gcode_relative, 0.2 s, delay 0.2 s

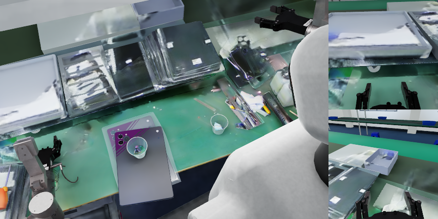R 469 -336 277, 93 26 -26, 27 -96 -2, 70. L 498 426 36, 93 -12 -34, -13 -99 0, 62. Camera -5 251 846, 47 -23 -85, -45 -89 0

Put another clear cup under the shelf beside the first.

T2 G91 G1 X-20.4 Y-19.8 Z4.1 A0.1 B0.3 C-1.2 S62.6
